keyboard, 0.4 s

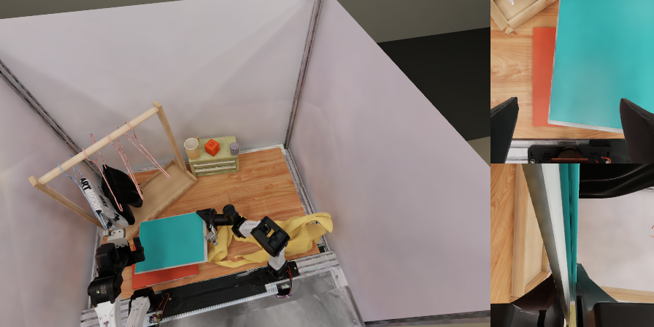R -231 1174 484, -99 14 1, -14 -99 1, 7. L -472 1052 274, -17 65 74, 97 0 23, 87. Camera 1334, 0 83 56, 100 0 0

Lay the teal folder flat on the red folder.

R> a31 f22 s15 q2 l2 x7
